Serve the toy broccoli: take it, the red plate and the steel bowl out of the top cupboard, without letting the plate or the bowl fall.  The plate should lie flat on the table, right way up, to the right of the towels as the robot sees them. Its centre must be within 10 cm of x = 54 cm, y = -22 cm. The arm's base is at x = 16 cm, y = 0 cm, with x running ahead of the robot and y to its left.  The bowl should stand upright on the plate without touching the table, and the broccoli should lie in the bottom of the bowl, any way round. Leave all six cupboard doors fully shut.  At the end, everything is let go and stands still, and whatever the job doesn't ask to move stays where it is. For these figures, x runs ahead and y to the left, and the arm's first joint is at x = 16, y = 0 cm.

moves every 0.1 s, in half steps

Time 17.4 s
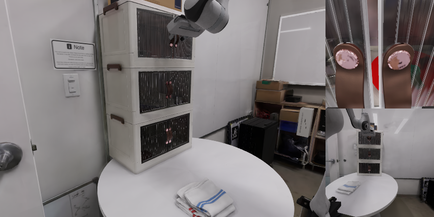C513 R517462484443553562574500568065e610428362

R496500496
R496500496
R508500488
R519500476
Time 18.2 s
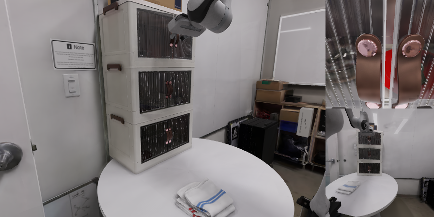C513 R517462480442553562573500568054e613427360

R491500492500500500495
R491500489500500500495
R491500498500500500495
R490500508501502499495
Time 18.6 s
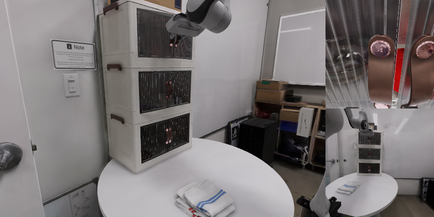C513 R515462479442553562573500568038e613427360

R489500515501502499496
R486502512500500500495
R492500506499500501495
R493498507500500500509
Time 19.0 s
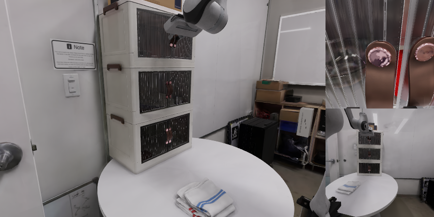C513 R513462481442553562573500568035e610428361

R491500510
R491502510
R494500503
hold
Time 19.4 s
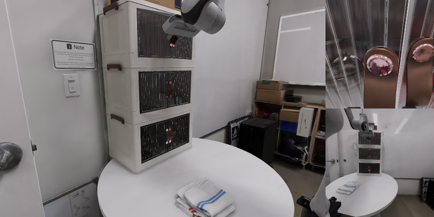C513 R512462482443553562574500568034e608428362

hold
hold
R501500499500498500495
R501500499500498500495
R500500500500500500495
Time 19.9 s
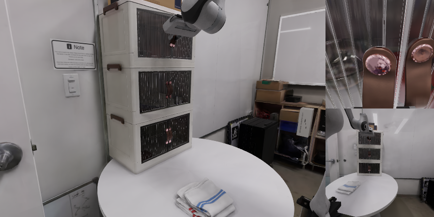C513 R512462482442553562573500568025e608428362

R499500499500500500495
R500500500500500500495
R500500500500500500495
R500500500500500500495
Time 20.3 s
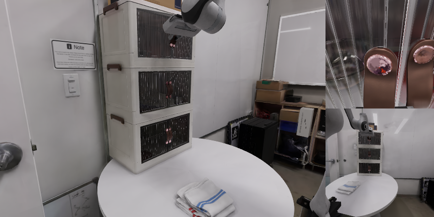C513 R512462482442553562573500568020e608428362

R500500500500500500495
R500500500500500500495
R512500475499500499509
R523500451
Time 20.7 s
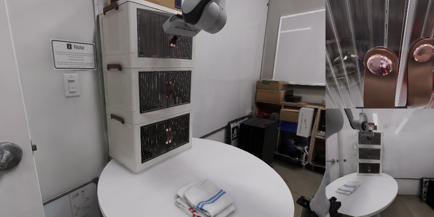C513 R513462480443554562573500568020e610427361

R529502429496500499500
R526502429
R518500435499500499500
R517502434498500496500
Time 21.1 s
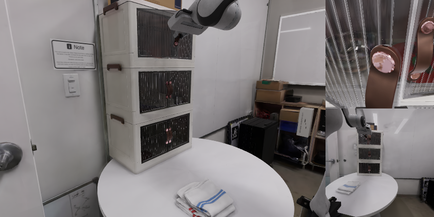C513 R518462466443555561573500568020e621426354

R511502458500500497530
R505500488500500500530
R502502510500500500520
R499502504
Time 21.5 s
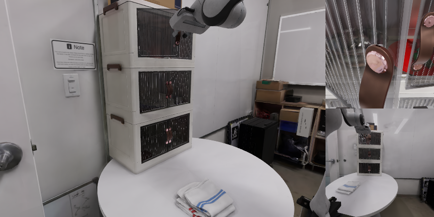C513 R519462463443556561573500568051e624426351

hold
hold
hold
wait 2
R492500506
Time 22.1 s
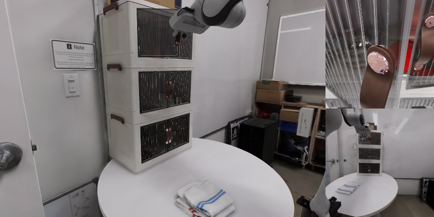C513 R518462463443556560573500568049e623426351

R486500512
R482500516
R484500518
R489498479
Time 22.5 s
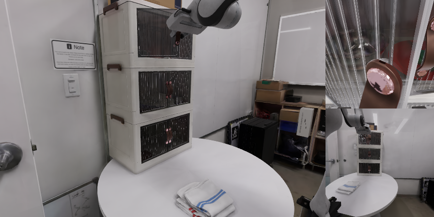C513 R515462465443556560573500568049e621426352

R492498444497498497500
R497500432497496497500
R495500434497496497500
R494504438497496497500
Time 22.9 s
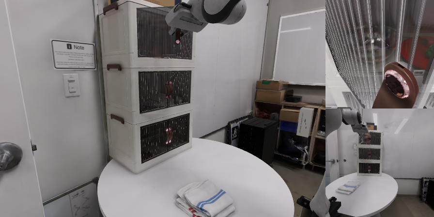C513 R514462452442558557571500571049e625426347

R493502439497496494500
R490498440
R484500440497498497500
R482504443
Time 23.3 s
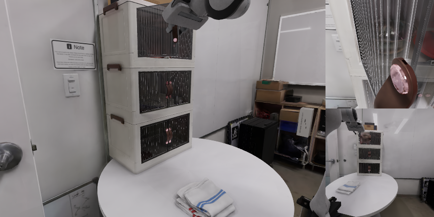C513 R510462437442561554568501573049e629427341

R480500444499496499500
R473500446500496497500
R470502446
R468500452500498500500
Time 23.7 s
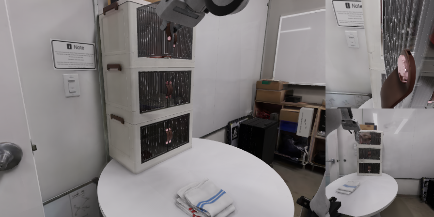C513 R505462428441562552566500575049e629427339

R462498455501496501500
R461500457
R456500463500498500500
R450500466501498499500
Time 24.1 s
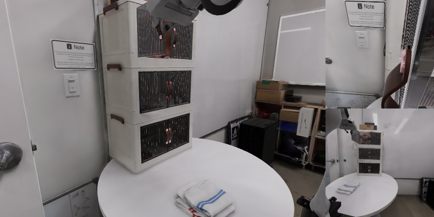C513 R496462419439561550564500577049e628427338

R450500466501496499500
R497500465
R542500463
R566500487500504500500
